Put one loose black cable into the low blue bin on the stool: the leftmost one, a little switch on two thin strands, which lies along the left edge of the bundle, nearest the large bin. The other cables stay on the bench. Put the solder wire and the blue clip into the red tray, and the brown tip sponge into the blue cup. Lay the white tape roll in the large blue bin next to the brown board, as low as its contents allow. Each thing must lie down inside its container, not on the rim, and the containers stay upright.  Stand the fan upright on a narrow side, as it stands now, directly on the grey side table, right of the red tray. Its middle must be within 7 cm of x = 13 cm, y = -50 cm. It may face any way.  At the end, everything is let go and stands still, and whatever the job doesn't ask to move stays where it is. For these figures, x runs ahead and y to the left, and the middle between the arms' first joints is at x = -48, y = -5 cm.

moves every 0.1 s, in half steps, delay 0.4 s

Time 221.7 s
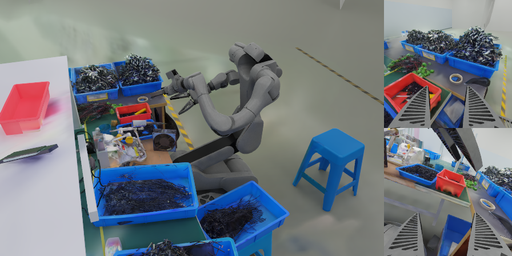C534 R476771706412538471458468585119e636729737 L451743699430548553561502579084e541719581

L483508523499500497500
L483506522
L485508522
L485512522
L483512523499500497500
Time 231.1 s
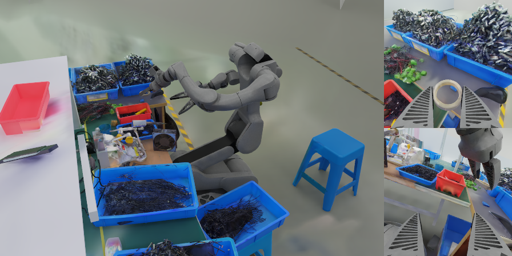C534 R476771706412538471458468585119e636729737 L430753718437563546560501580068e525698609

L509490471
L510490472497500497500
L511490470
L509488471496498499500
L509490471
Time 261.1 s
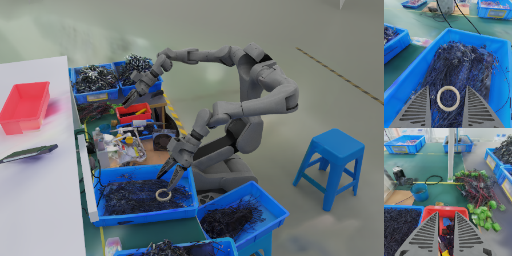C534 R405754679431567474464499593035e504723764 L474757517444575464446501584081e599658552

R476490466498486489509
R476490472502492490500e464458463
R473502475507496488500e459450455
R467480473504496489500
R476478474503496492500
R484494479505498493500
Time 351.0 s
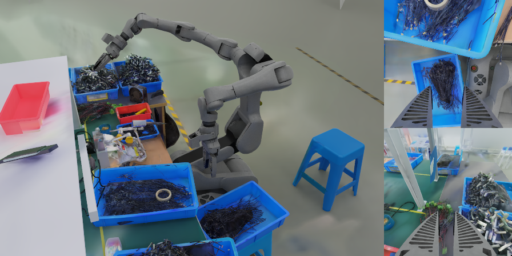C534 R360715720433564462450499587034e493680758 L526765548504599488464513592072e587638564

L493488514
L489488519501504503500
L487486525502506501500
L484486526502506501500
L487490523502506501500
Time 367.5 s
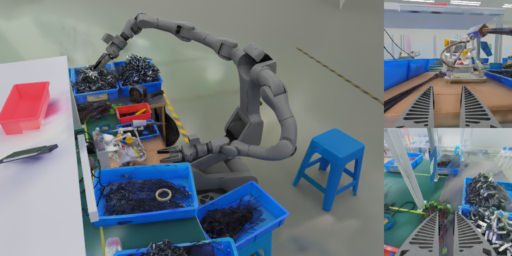C534 R360715720433564462450499587034e493680758 L463776589404501473473500596064e614748570

L501504503501500498495
L501504503501500498495
L501500503501500498509
L501496503
L499494502
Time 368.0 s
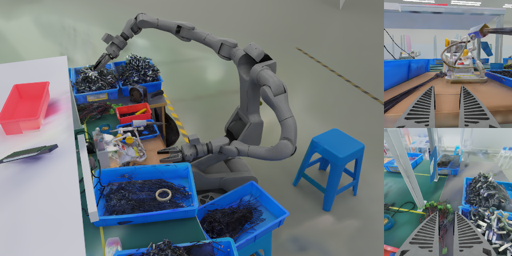C534 R360715720433564462450499587034e493680758 L463776588404501473473500596059e614748570

L500492500
L497484508
L495476513
L491476520
L487480523e499516515
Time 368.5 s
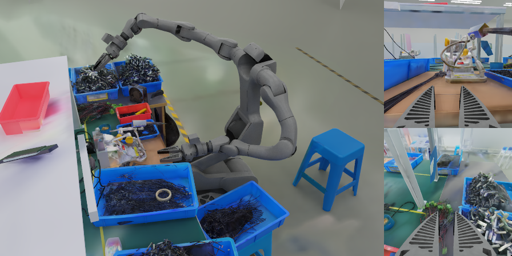C534 R360715720433564462450499587034e493680758 L463776589404502473473501596059e614748570

L491484518e503514514
L492488516500502500500
L493490519
L491488518
L491488518501502503500
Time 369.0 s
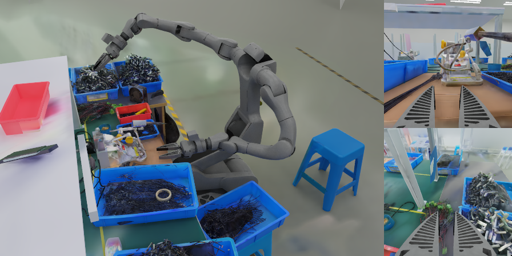C534 R360715720433564462450499587034e493680758 L461774592404502473473501596059e614749571

L492488516
L493490514500502500500e502510511
L493492512e504510512
L495492513
L495492513
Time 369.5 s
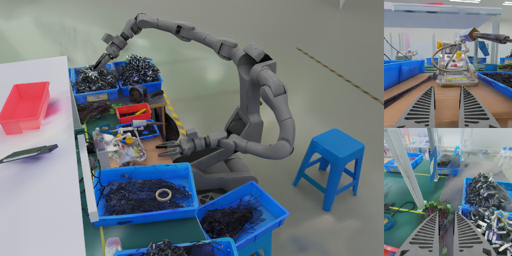C534 R360715720433564462450499587034e493680758 L460773596404503474474500597059e613751573

L495492513500502500500
L494490511
L494490511
L495492509
L495492509
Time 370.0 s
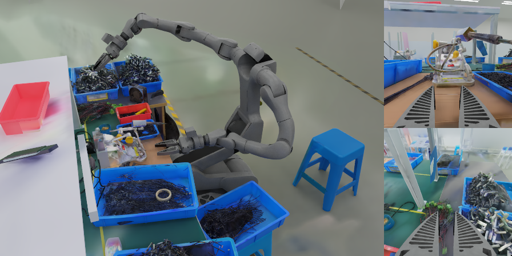C534 R360715720433564462450499587034e493680758 L459773599403504475475501597059e612753575

L496492511499502502500e505508510
L494492511e507508511
L495494507
L495494507500502500500
L497492508
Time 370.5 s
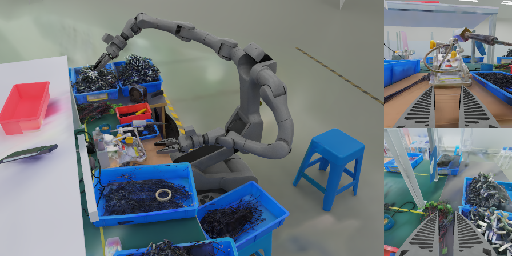C534 R360715720433564462450499587034e493680758 L457772601403504475475500597059e611754576

L496492505
L497492501
L499492502
L499494502
L499494502
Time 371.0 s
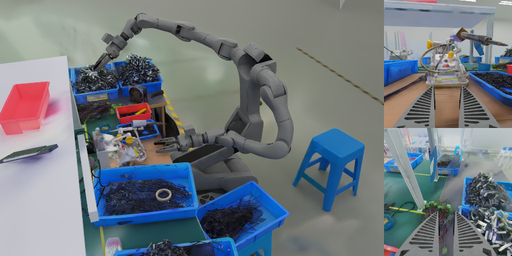C534 R360715720433564462450499587034e493680758 L457772603403505477477501597059e612755577

L499496502
L499496502
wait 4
L496496511
L492492521
L491490524501500498500
L491490524
L491490524501502498500
L489490524
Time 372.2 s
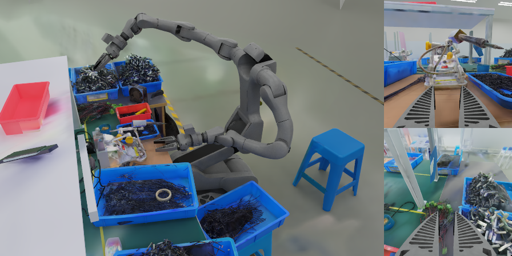C534 R360715720433564462450499587034e493680758 L456771605403504477477501597059e611756578

L490490526
L491492524e494514521
L492490523501502498500e494514521
L491492524
L491492524
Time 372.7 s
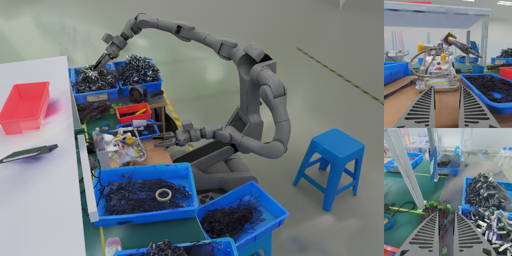C534 R360715720433564462450499587034e493680758 L454769611403506478478501598059e607758580

L491492524
L492492523500502500500
L491492524
L490492526501502498500e491512524
L490490522e492514527
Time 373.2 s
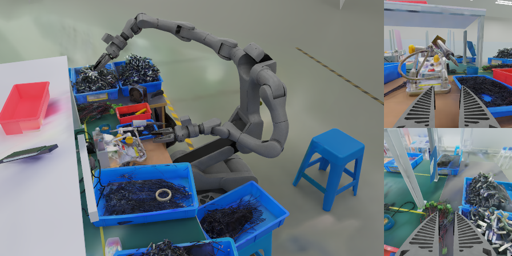C534 R360715720433564462450499587034e493680758 L452767618402507479479500598059e605761585

L490492522501502498500
L491494524
L490492528501502498500
L489492524
L489492524499502497500
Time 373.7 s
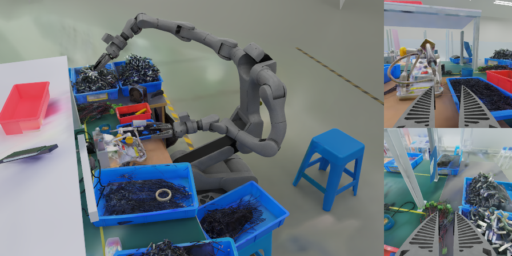C534 R360715720433564462450499587034e493680758 L449765624402507481481500598059e602763589

L489492524499504497500
L489490524e490508522
L488492526501504496500e491510524
L489496524
L489496524501504496500
